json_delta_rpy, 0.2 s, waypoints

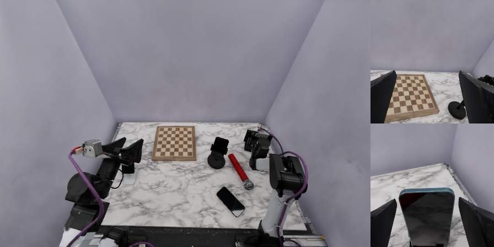R 539 -420 144, 95 -32 1, -32 -95 5, 86. L 266 226 433, 92 -24 31, -34 -88 33, 87. Camera -87 21 884, 70 0 -71, 0 -100 -1

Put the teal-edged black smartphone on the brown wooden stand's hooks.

{"right": {"position": {"x": 4.0, "y": -1.2, "z": -1.5}, "rotation": {"roll": 0.0, "pitch": 0.5, "yaw": -0.4}, "grip": 1.00}, "left": {"position": {"x": -0.1, "y": 0.0, "z": 0.2}}}
